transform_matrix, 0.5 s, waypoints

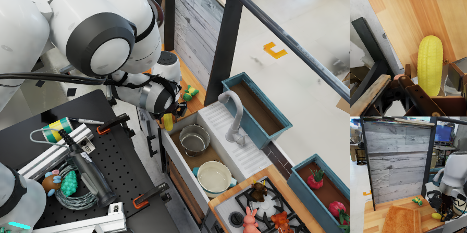R 508 160 130, 0 -1 -100, 94 -35 0, 56. Camera 271 -357 1080, 24 47 -85, 89 -46 0
matrix: 0.353 0.936 -0.003 0.508 0.936 -0.353 -0.005 0.160 -0.006 -0.001 -1.000 0.130; gripper: 0.056

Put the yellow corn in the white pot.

matrix: 0.338 0.941 -0.001 0.510 0.941 -0.338 -0.003 0.161 -0.003 0.000 -1.000 0.125; gripper: 0.002
